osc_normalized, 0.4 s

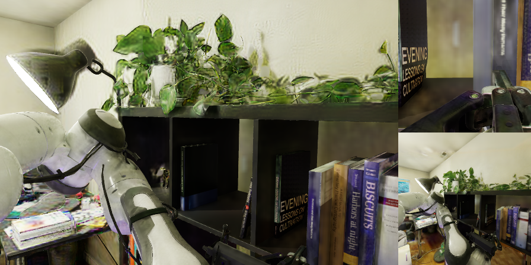R 536 -241 71, 96 -2 27, -2 -100 -1, 0. Camera 23 -448 346, 72 69 -7, 70 -72 1

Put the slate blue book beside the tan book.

[0.224, -0.004, -0.010, 0.010, -0.001, 0.006, 0.99]
